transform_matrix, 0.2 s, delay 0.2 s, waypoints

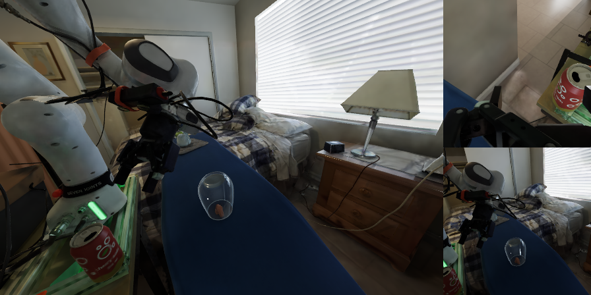R 166 -270 129, -59 -48 -64, -62 79 -2, 87. Camera 240 -562 289, 38 84 -38, 89 -45 -11
matrix: -0.514 -0.618 -0.594 0.166 -0.387 0.786 -0.483 -0.270 0.766 -0.019 -0.643 0.129; gripper: 0.087

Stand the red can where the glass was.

matrix: -0.685 -0.252 -0.684 0.128 -0.152 0.967 -0.204 -0.269 0.713 -0.036 -0.700 0.108
